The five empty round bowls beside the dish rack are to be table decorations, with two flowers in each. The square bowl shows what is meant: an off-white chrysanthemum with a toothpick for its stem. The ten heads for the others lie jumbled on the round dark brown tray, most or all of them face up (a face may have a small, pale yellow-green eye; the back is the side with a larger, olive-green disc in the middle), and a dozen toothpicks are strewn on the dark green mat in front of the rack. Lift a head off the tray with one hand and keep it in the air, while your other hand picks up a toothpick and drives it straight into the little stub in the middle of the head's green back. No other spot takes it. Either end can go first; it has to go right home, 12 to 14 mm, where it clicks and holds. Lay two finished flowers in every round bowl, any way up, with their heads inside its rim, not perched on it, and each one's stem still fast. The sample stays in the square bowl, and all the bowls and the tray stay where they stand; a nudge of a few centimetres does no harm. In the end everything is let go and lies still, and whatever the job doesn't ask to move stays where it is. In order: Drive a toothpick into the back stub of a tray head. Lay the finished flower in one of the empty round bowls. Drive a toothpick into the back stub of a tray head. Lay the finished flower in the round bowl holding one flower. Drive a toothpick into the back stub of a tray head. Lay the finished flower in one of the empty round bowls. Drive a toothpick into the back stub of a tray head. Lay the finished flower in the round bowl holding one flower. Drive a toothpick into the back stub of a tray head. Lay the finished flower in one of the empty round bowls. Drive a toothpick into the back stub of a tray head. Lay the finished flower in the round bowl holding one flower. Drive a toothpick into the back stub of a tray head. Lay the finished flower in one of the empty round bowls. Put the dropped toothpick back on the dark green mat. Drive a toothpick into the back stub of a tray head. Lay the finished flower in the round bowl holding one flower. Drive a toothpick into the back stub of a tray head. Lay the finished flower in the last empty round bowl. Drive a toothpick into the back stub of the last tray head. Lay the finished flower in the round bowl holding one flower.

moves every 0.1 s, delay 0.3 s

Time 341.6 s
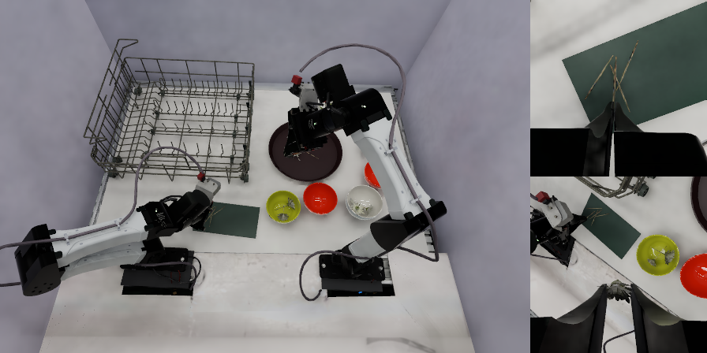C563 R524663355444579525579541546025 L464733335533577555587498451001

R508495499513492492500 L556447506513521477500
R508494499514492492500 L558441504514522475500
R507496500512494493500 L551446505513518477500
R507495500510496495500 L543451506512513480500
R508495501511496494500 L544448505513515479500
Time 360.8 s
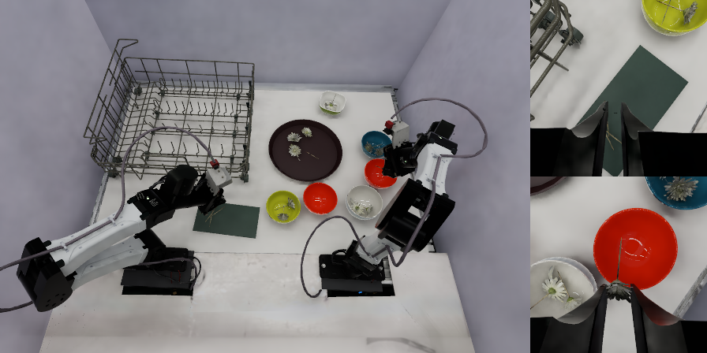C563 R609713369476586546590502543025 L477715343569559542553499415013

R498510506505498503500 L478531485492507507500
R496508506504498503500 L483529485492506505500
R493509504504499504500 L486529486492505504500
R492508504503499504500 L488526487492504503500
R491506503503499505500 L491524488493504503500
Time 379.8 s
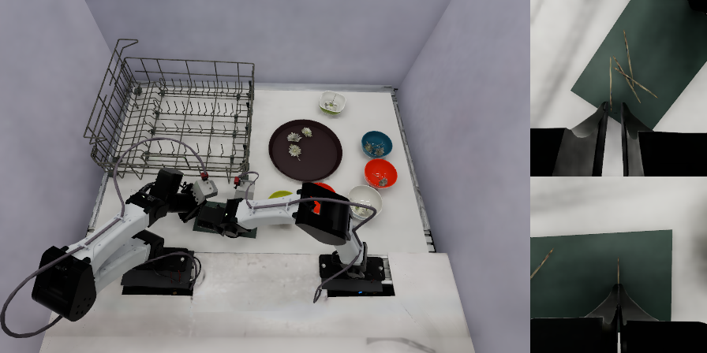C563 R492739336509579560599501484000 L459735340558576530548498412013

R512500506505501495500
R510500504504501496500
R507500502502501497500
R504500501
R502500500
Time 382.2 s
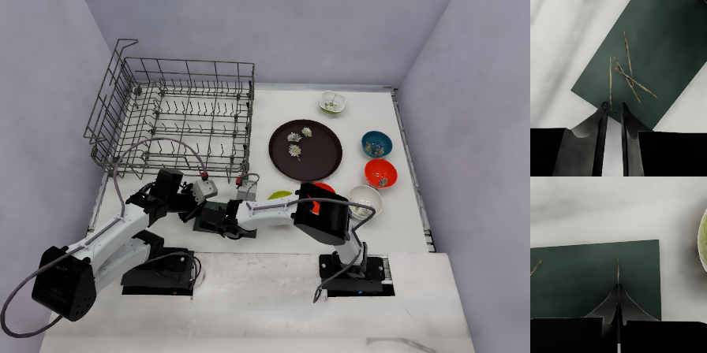C563 R495739337513575565598498482000 L459735340558576530548498412013

R499500501501499501514
R499499501501500501513
R500500500501500500512
hold
hold
hold
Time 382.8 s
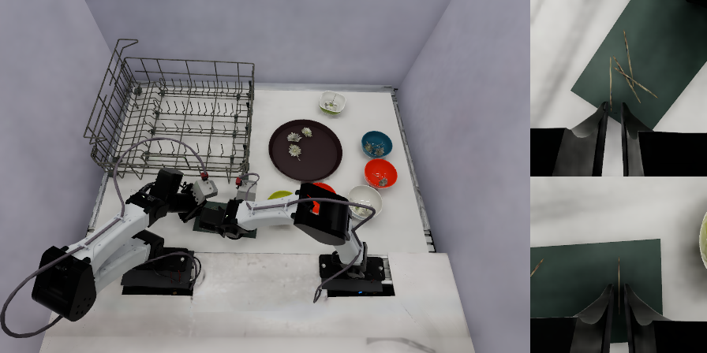C563 R494739337513575564598499482013 L459735340558576530548498412013

R502491501
R504482501
R508469504500499500500
R511457507
R519448514498496502500
R525445520496493501500
R532454526494490499500
R538468527491488496500
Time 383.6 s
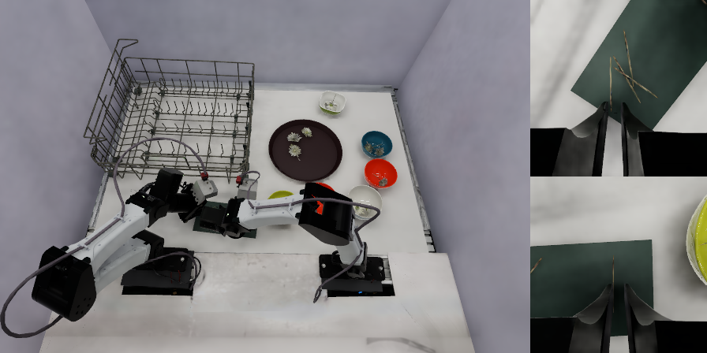C563 R496735337513575564599497484013 L459735340558576530548498412013

R536484519491487494500
R533489518490485495500
R529488518490483497500
R525486518491484499500
R525483522491484500500
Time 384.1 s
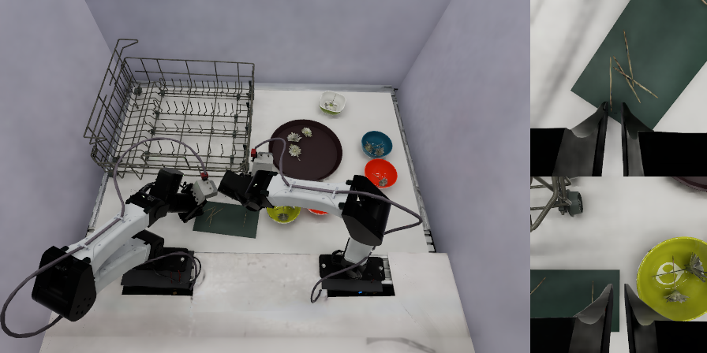C563 R508719349508579561600497491013 L459735340558576530548498412013

R524484523491483500500
R520487520491484500500
R518488525491483501540
R514487529492481502540
R509487527493482503536
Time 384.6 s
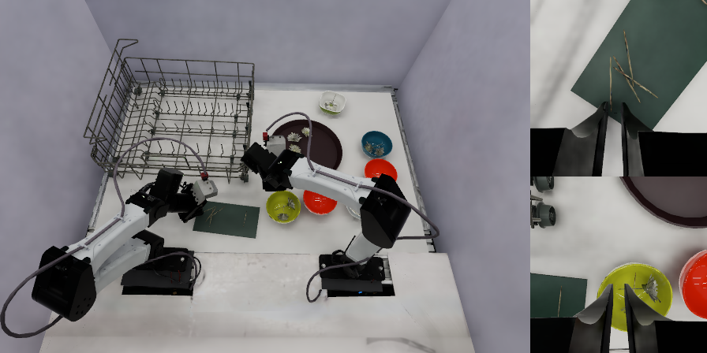C563 R520715358505585552600492505013 L459735340558576530548498412013

R508495532493482502509
R505504533491480501506
R504508530491481501500
R505510534492481502500
R505508536492481502500
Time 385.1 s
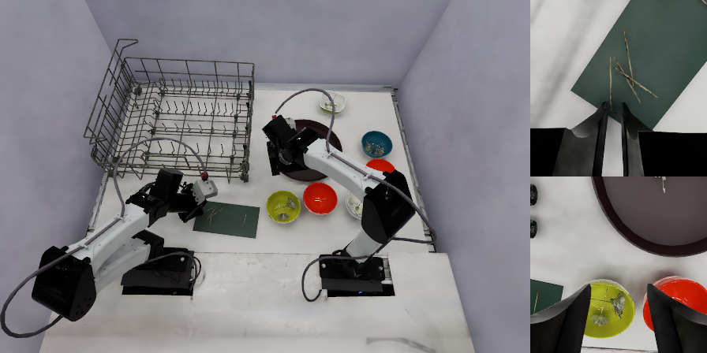C563 R528712369498590544598492520059 L459735340558576530548498412013

R502505535494482503500
R503508537493482503500
R506510536492481502500
R505508532493483502500
R505513532493484502500
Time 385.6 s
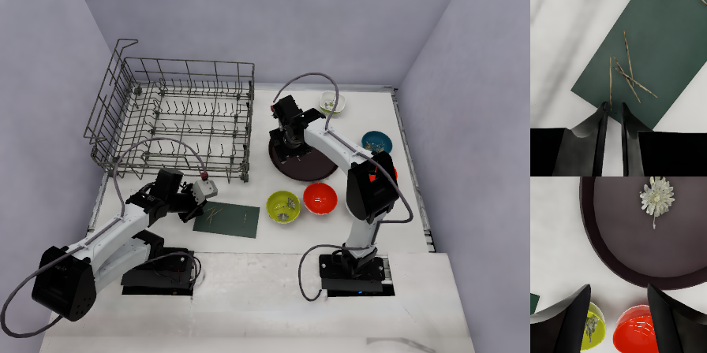C563 R532716383493594534593493537060 L459735340558576530548498412013

R505516526492486502500
R504516525492487502500
R502512516494491502500
R502511510495494502500
R501509506496496502500
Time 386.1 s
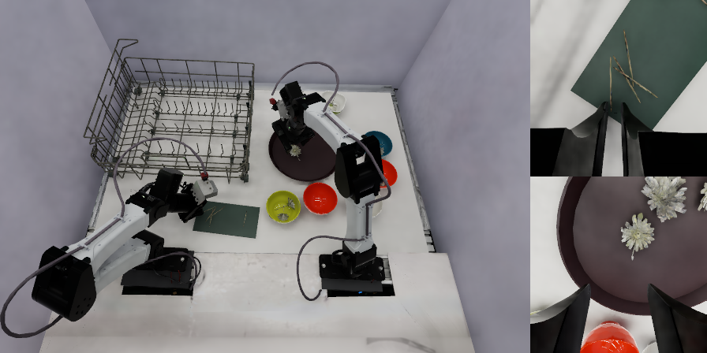C563 R535722397490596525585495552060 L459735340558576530548498412013

R499509510497497503500
R500510511497498503500
R501510509497498503500
R500508507498498503500
R499506507498498503500
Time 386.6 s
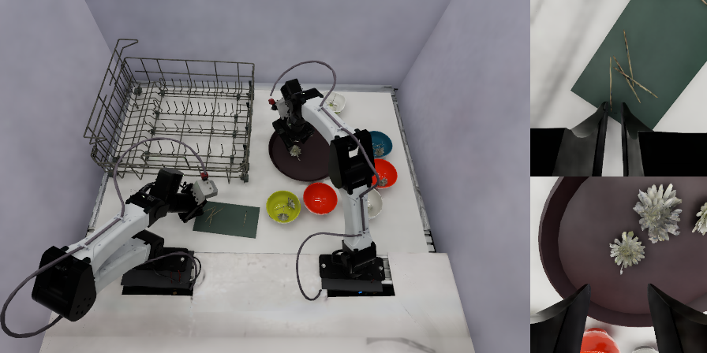C563 R537727401491598519582496557060 L459735340558576530548498412013

R499506507498499503500
R499506508498499503500
R500505505498499503500
R500503504499500504500
R499500503499500504500
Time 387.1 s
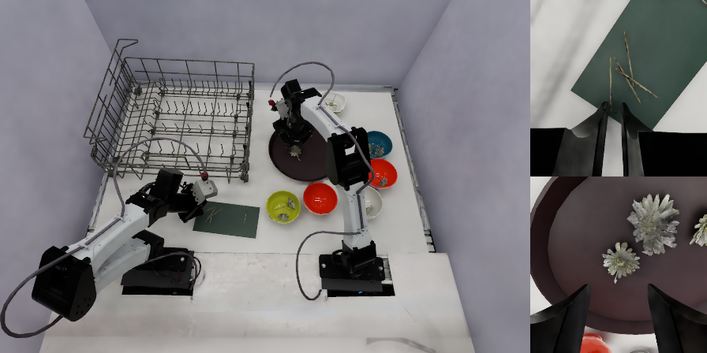C563 R537731404492598516581497558060 L459735340558576530548498412013

R498499503500500504500
R497499503500500504500
R497499503500500504500
R498499503500500504500
R498499503
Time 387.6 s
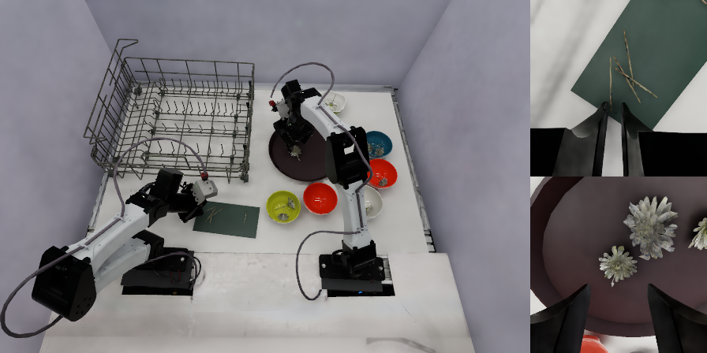C563 R538732404493599515581497558060 L459735340558576530548498412013

R498499502
R498500501
R498500501
hold
hold
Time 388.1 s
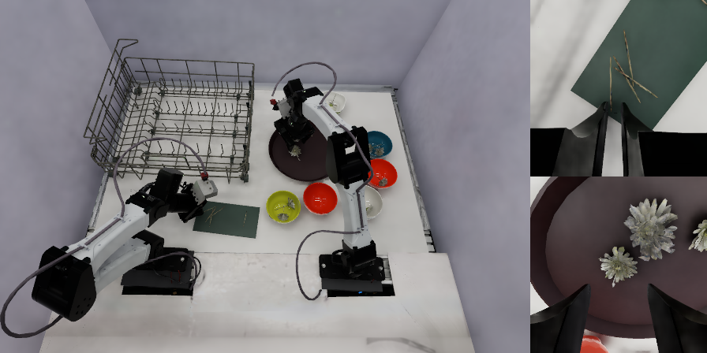C563 R538732404489598515582500558060 L459735340558576530548498412013

R499509501498499498500 L502503502
R500516501496499496500 L503506504
R500521500495499495500 L504508505
R503518495494500495500 L504507505
R505513492495500495500 L503508504
R504507494497500496500 L503507504
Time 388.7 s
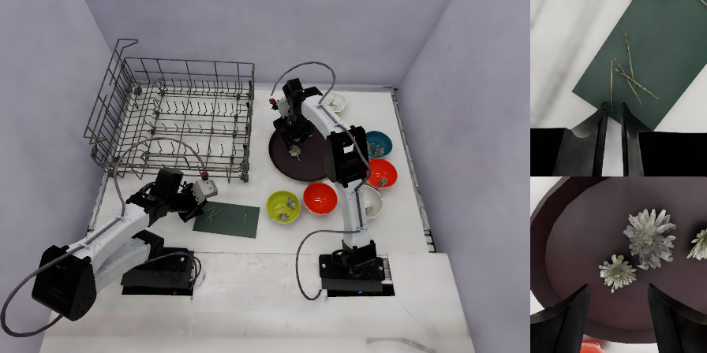C563 R537733406489598515581500558060 L459735340558576530548499412013

R503506496498500497500 L503507504
R503509496498500497500 L503508503
R503511496498500497500 L503509502
R503511496499500497500 L503509501
R503510497499500497500 L502508501
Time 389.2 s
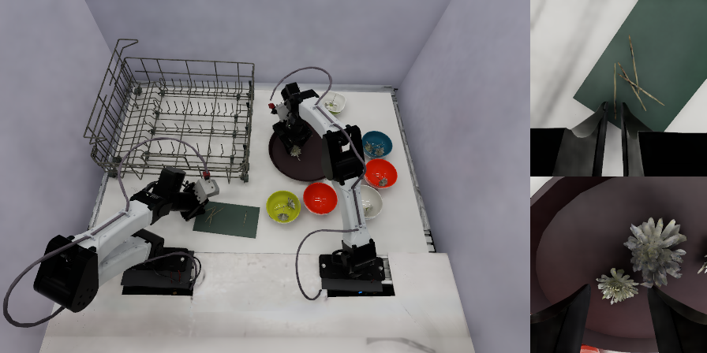C563 R537739406490599510581502558060 L460737342558576530548498412013

R503508496499500497500 L501506501
R504508494498500497500 L501504501
R504508493498500497500 L501504500
R504507493498500497500 L500504499
R504507493498500497500 L500504498
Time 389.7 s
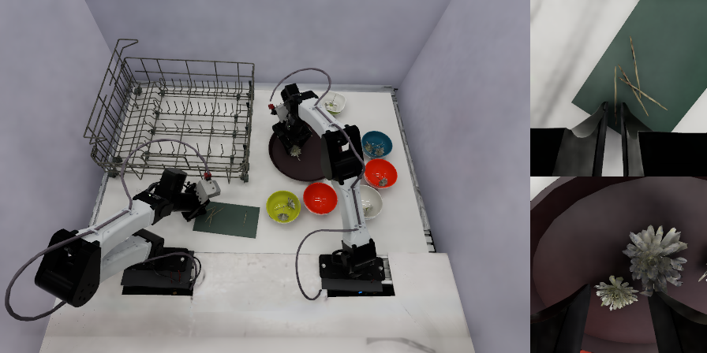C563 R537740407490599511581502558060 L461739342558576530548498412013

R504506493498500497500 L500504498
R503504495498500497500 L500502499
R503504495 L500502499
R503504495 L499502499
R503504495 L499502498
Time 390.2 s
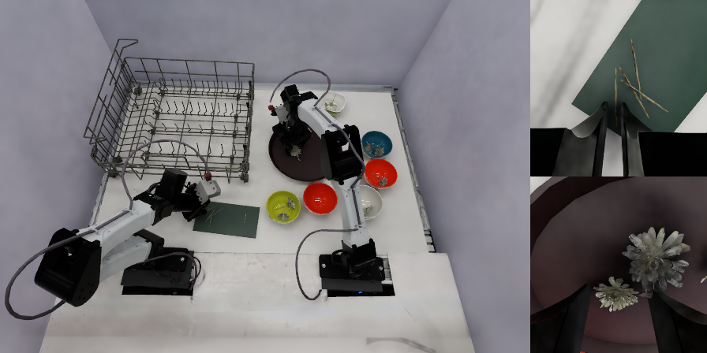C563 R537741406492599511581501558060 L461739343558575531548499412013

R502504495 L498502498
R502503495 L498502498
R502503495 L498502498
R502503495 L498502498
R502503495 L498502498
R502503495 L499502498
R502503495 L499502498
R503503495 L499502498
R502503495 L499502498
R502503495 L499502498
R502503495498500499494 L499502498499500501487
R502503495498500499494 L499502498499500501487
R502503495498500499494 L498502498499500501493
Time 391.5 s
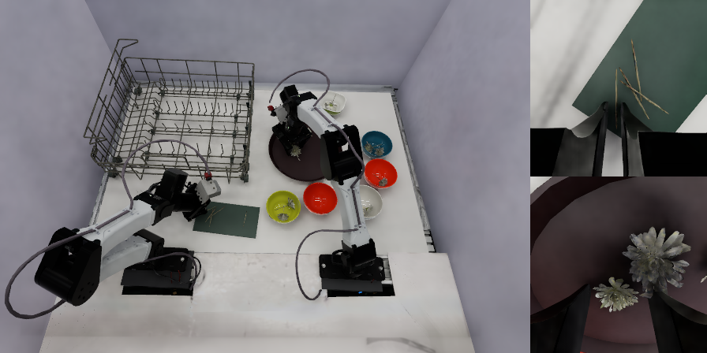C563 R537741406492599511581500558060 L461739343558575531548499412013

R502503496498500499488 L498502499
R502503496498500499494 L498502499
R502503496498500499488 L498501499
R502503496498500500488 L498501499
R502503496498500500494 L498501499
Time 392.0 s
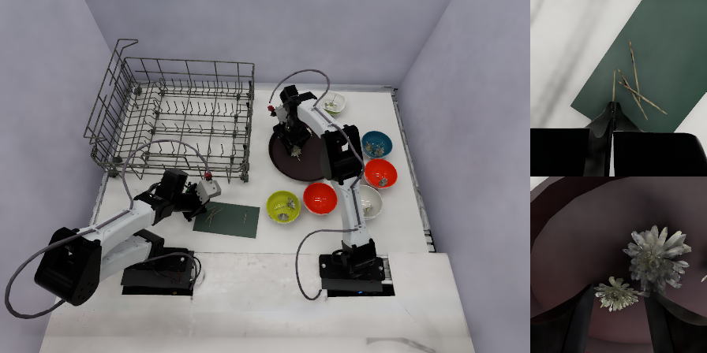C563 R537741406493599511581500559049 L462739342559575531548498412000

R501503497499500500488 L498501499
R501503497499500500488 L498501499
R501503497499500500494 L498501499
R501503498499500500488
R500503498499500500488 L499501499
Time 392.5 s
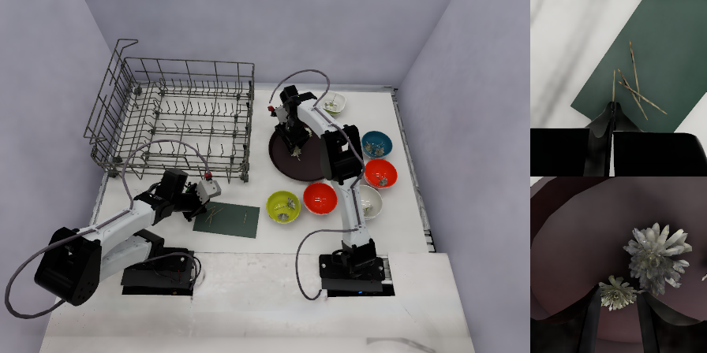C563 R538741406493599510581500559033 L462739342559575531548498412000

R500503498499500500488
R500503498499500500488
R500503498499500500488
R500503498499500500494
R500503498499500500494
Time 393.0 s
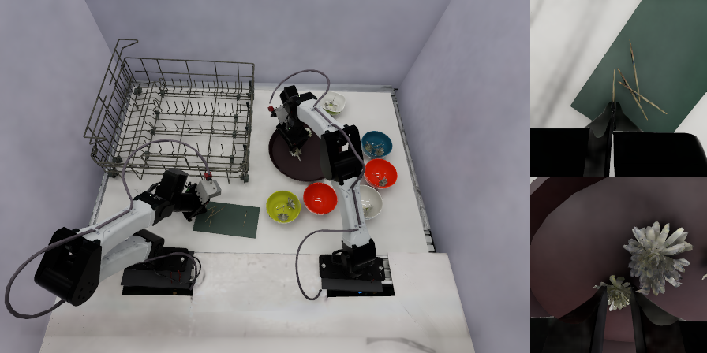C563 R538741405493599510581499559024 L462739342559575531548498412000

R499482497499500500494 L502487499501502500500
R497462495500499501504 L507474499501505499500
R492443492503496502500 L520462499503505495500
R486425493507494503500 L536451502507505490500
R484431499510494504500 L537454508509503488500
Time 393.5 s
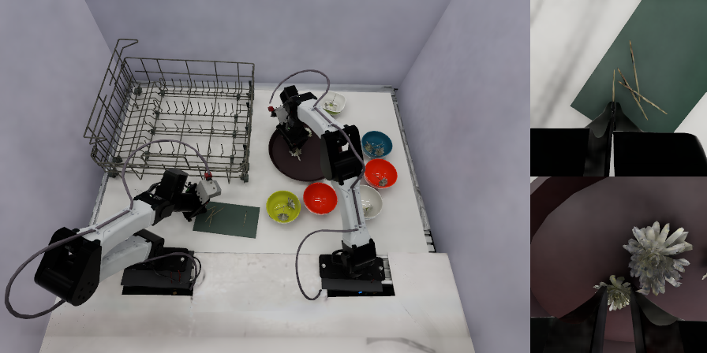C563 R538741405494599509581500559024 L461739342558576530548498412000

R479418499515492506500 L546449509510499483500
R478413496517491507500 L553444509510495479500
R483426498515493507500 L548448511510496480500
R482423494516492507500 L556437509510495474500
R482421490517491508500 L559430508509493470500
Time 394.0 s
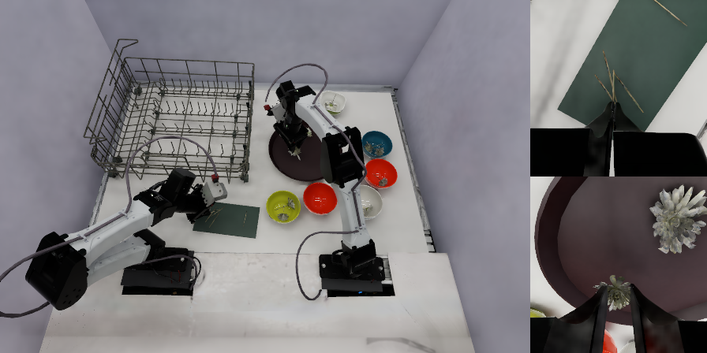C563 R536731400495600506578501562024 L466733338559577526542498409000

R486434493514492507500 L553436507508494472500
R489445496513494506500 L543442509508496475500
R490443491513493506500 L544437509506495473500
R488436484514492507500 L553428502506497469500
R489440485513493507500 L551430501506499470500
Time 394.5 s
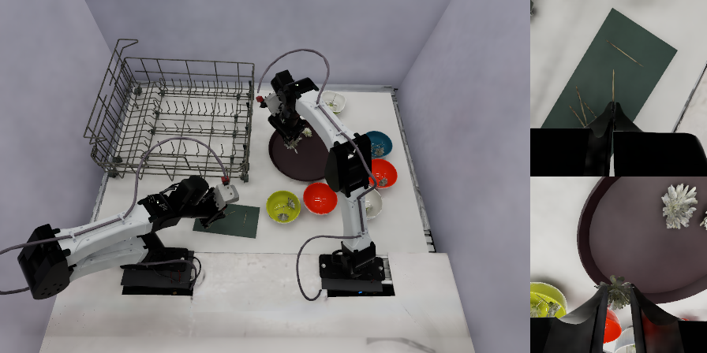C563 R530712395489598517571496570024 L480725333568568528543495410000

R491447489512494506500 L542437505506499473500
R493444486513493507500 L542433510505501472500
R495458490510495505500 L537439511506501475500
R493445481512493506500 L548426509506505471500
R493449485511494507500 L542432506506506473500
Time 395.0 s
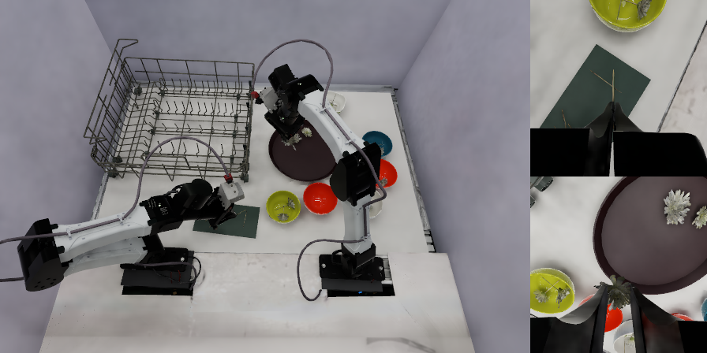C563 R526700390484596523566493575024 L488718331575559530544490411000

R496456489510495506500 L536438505506506476500
R497448483512494507500 L541430506506511473500
R497456487511495507500 L536436505506510476500
R495443477514492508500 L546423508507514471500
R496449481512494508500 L538429506508512473500
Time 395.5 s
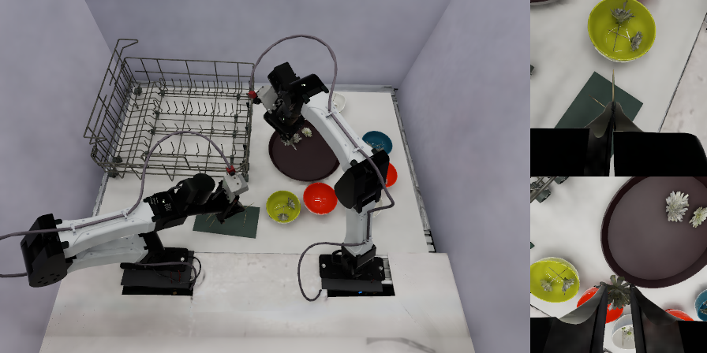C563 R525692385481594527562490578024 L495711333581550531543486411000

R497458487510495507500 L532435504507510476500
R499454480511494507500 L533429506509513474500
R499462485510495506500 L529433505509512477500
R499448474513492508500 L536423510511516473500
R499452479512494508500 L530430506511514476500
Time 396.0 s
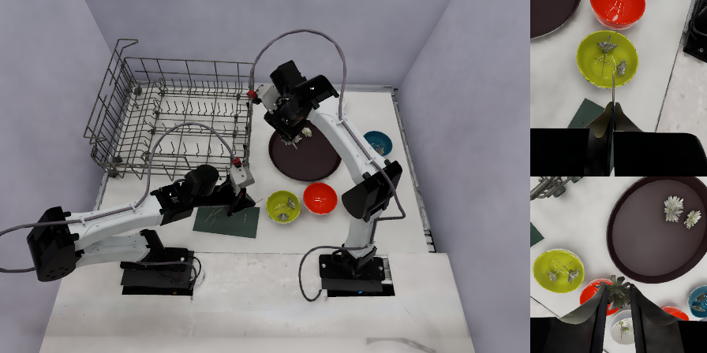C563 R524682379476592532557487581024 L503704335588541524534481408000

R502445470514492509500 L532424508513517473500
R502456478511494508500 L525432504513515476500
R504451470513492508500 L528425508515518474500
R506450467514491509500 L526425508517519474500
R505458473512492508500 L522430506517517476500
